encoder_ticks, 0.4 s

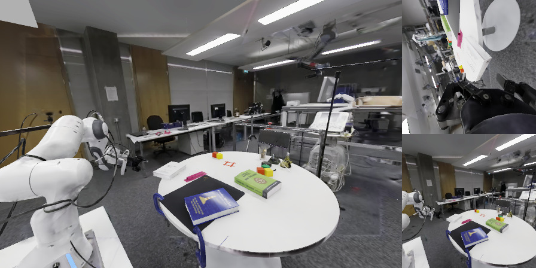R joints 63 58 -2 -79 -70 106 60, 523 496 85, 78 -48 -39, -18 42 -89, 86. Camera 72 -663 587, 67 71 -21, 72 -69 -5
2767,2706,2022,1147,1249,3255,2730,86

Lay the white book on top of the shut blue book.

2788,2824,1991,1246,1217,3211,2729,86
